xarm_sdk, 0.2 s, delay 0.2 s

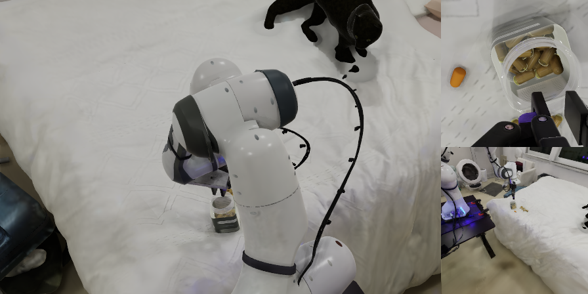R 545 -106 134, 4 -19 -98, 67 73 -11, 19. Camera -607 420 1454, 67 -31 -68, -42 -91 0
arm.set_servo_cartesian([545.4, -105.7, 134.5, -173.4, 8.7, 138.2])
arm.set_gripper_position(182)

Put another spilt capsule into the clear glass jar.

arm.set_servo_cartesian([582.6, -145.2, 153.0, -173.8, 5.2, 146.9])
arm.set_gripper_position(231)
